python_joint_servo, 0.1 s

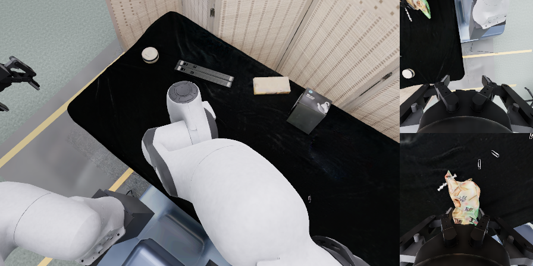R joints 28 25 20 -121 -12 144 39, 390 178 72, -2 2 -100, -48 -88 -1, 64. L joints 19 -49 36 -149 27 104 90, 157 553 314, 0 0 -100, -99 14 0, 85. Camera 207 -15 821, 29 21 -93, 60 -80 0
right.servo_j([0.480, 0.439, 0.341, -2.112, -0.206, 2.515, 0.678])
right.gripper.move(0.064)
left.servo_j([0.328, -0.856, 0.636, -2.601, 0.477, 1.818, 1.576])
left.gripper.move(0.085)

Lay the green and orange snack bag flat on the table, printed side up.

right.servo_j([0.538, 0.512, 0.342, -2.023, -0.271, 2.488, 0.650])
